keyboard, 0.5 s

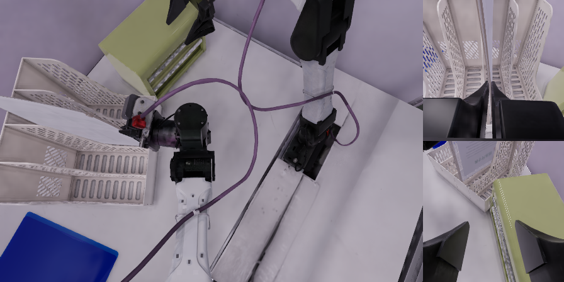R -85 474 409, -75 27 -61, -65 -11 75, 68. L -205 498 157, -99 2 16, 15 -5 99, 3. Camera 736, -1 97 25, 100 1 0

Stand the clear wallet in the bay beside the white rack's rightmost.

L> f15 s2 l1 x3
